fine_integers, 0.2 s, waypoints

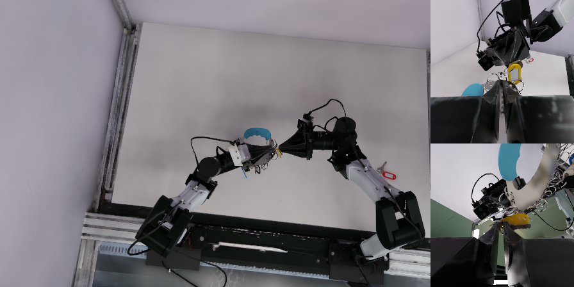R 295 -2 225, -5 99 -10, -54 -11 -83, 3. L 286 48 217, 42 -89 19, -90 -43 2, 2. Camera 11 173 1369, 23 3 -97, 11 -99 0
29521,-212,22475,-16296,4443,4732,265,28601,4784,21693,13621,-8363,16244,164

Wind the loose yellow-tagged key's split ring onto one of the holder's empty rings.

29598,-226,22301,-16323,4432,4830,0,28601,4784,21695,13620,-8363,16245,0
